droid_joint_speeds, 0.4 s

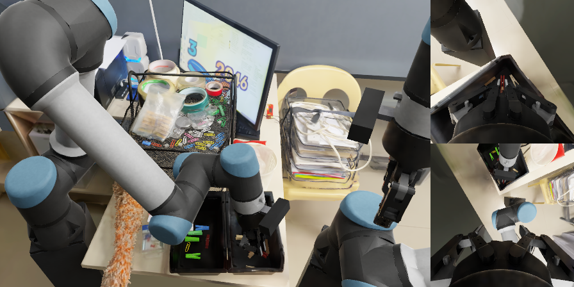R joints -160 -141 105 -49 -90 19, -128 -327 409, 0 -8 -100, 91 -41 3, 85. L joints -217 -71 121 -156 -95 16, -33 -169 61, -15 -25 -95, -85 52 0, 9. Camera -448 -87 794, 73 6 -68, 10 -99 2

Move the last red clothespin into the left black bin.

[0.00, 0.00, 0.00, 0.00, 0.00, 0.00, 0.00, 0.00, -0.79, 0.28, 0.37, -0.11, -0.80, 1.00]
